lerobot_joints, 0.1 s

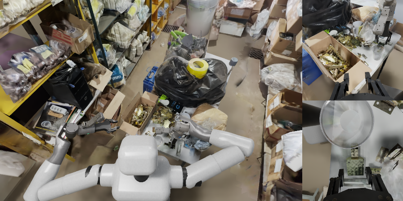R joints 123 63 -130 -130 55 61 42, 259 -184 50, -6 13 -99, 99 -15 -8, 46. L joints 57 69 -71 -132 -71 34 -52, 303 176 245, 36 -84 -40, -92 -39 0, 34. Camera -138 -31 1199, 55 0 -84, 2 -100 2
{"right_j1.pos": 122.5, "right_j2.pos": 62.7, "right_j3.pos": -129.7, "right_j4.pos": -130.4, "right_j5.pos": 55.3, "right_j6.pos": 60.7, "right_j7.pos": 41.8, "right_grip.pos": 63, "left_j1.pos": 56.9, "left_j2.pos": 69.5, "left_j3.pos": -71.4, "left_j4.pos": -132.0, "left_j5.pos": -71.0, "left_j6.pos": 33.6, "left_j7.pos": -52.3, "left_grip.pos": 48}

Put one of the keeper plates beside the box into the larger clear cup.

{"right_j1.pos": 122.5, "right_j2.pos": 62.7, "right_j3.pos": -129.6, "right_j4.pos": -130.4, "right_j5.pos": 55.3, "right_j6.pos": 60.7, "right_j7.pos": 41.8, "right_grip.pos": 60, "left_j1.pos": 56.9, "left_j2.pos": 69.5, "left_j3.pos": -71.4, "left_j4.pos": -132.0, "left_j5.pos": -71.0, "left_j6.pos": 33.6, "left_j7.pos": -52.3, "left_grip.pos": 50}
